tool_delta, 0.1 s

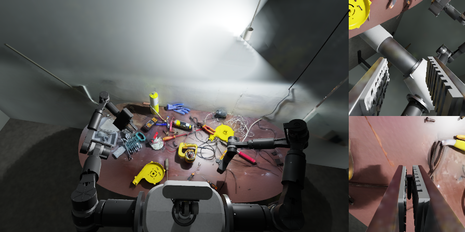R 357 1328 447, 0 100 0, 54 0 84, 5. L -249 1121 626, 73 31 -61, 59 -74 33, 32. Camera 1439, 2 83 55, 100 -2 0

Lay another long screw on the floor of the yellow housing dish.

R500500500500500500496 L500500500500500500499
